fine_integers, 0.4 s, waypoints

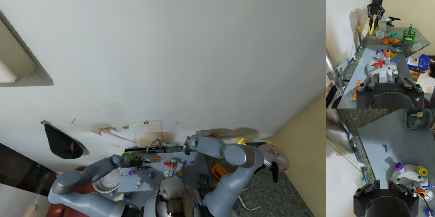R 444 -181 251, 23 5 -97, -91 36 -19, 20. L 360 128 221, 5 -86 -50, -100 -6 0, 34. Camera -41 38 1313, 70 -3 -72, -5 -100 -1
44374,-18101,25119,-16599,24022,-1259,1953,35981,12804,22138,16380,-15470,9419,3410

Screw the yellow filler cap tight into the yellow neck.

38345,-14426,20445,-22664,20047,-745,1992,35976,12802,22141,16375,-15471,9405,3380
